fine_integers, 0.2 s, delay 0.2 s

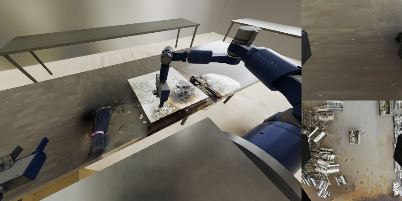R 483 -271 72, 1 3 -100, 96 -27 0, 85. L 450 398 135, 93 0 -36, -1 -100 -1, 86. Base. Head -25 50. Camera 114 -28 594, 58 -28 -76, -42 -91 0
48300,-27119,7152,-24849,-18909,-424,8540,45040,39818,13518,-25808,174,-17802,8600,0,0,0,-4357,8713

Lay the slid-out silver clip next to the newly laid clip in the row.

48333,-27075,6766,-24955,-19027,-227,8591,45039,39826,13494,-25805,156,-17807,8600,0,0,5,-4354,8710
